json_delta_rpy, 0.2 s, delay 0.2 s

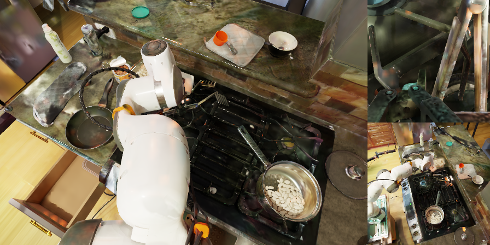R 701 270 287, 17 -10 -98, 50 86 0, 67. Camera 319 41 987, 42 21 -88, 49 -87 3

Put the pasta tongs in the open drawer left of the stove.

{"arm": {"position": {"x": -0.1, "y": 0.4, "z": 0.1}, "rotation": {"roll": 0.1, "pitch": 0.0, "yaw": -0.2}, "grip": 0.09}}
